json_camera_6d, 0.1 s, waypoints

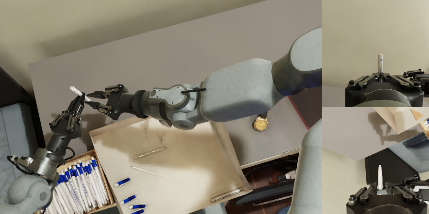R -197 -21 1090, -84 -8 54, -31 89 -34, 21. L -213 -31 1081, 37 -88 28, 81 16 -56, 9. Camera 1248, 0 -26 -96
{"right": {"position": [-0.197, -0.021, 1.090], "rotation": [0.450, 0.447, 0.773, -0.305, 0.891, -0.337], "gripper": 0.021}, "left": {"position": [-0.213, -0.031, 1.081], "rotation": [-0.448, -0.440, -0.778, 0.812, 0.164, -0.560], "gripper": 0.009}}

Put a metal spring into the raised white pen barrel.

{"right": {"position": [-0.173, -0.019, 1.078], "rotation": [0.451, 0.447, 0.772, -0.307, 0.890, -0.336], "gripper": 0.013}, "left": {"position": [-0.214, -0.031, 1.080], "rotation": [-0.447, -0.441, -0.779, 0.813, 0.163, -0.559], "gripper": 0.000}}
